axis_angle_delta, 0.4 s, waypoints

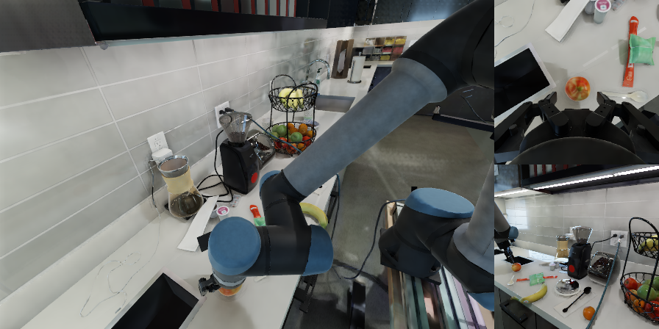R 426 334 87, 28 -19 -94, -58 -82 0, 85. Camera 228 529 607, 43 -72 -55, -88 -47 -7

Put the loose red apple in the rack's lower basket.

position: 1.2 -1.3 -5.0; rotation: -0.87 0.35 0.36 0.2
